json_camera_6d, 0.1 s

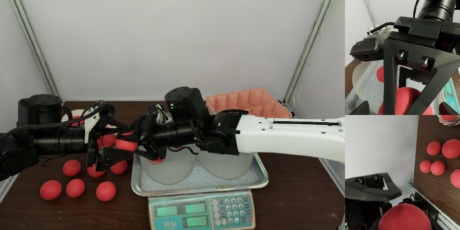R -114 66 546, -92 18 35, 37 67 64, 49. L -116 62 538, 90 3 42, 28 71 -65, 80. Camera 657, 0 -77 -64
{"right": {"position": [-0.114, 0.066, 0.546], "rotation": [0.117, -0.722, 0.682, 0.370, 0.669, 0.645], "gripper": 0.049}, "left": {"position": [-0.116, 0.062, 0.538], "rotation": [0.318, -0.707, -0.631, 0.282, 0.707, -0.649], "gripper": 0.080}}

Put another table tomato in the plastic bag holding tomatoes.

{"right": {"position": [-0.097, 0.063, 0.542], "rotation": [0.100, -0.737, 0.668, 0.378, 0.649, 0.660], "gripper": 0.046}, "left": {"position": [-0.131, 0.068, 0.537], "rotation": [0.336, -0.716, -0.612, 0.286, 0.696, -0.658], "gripper": 0.080}}
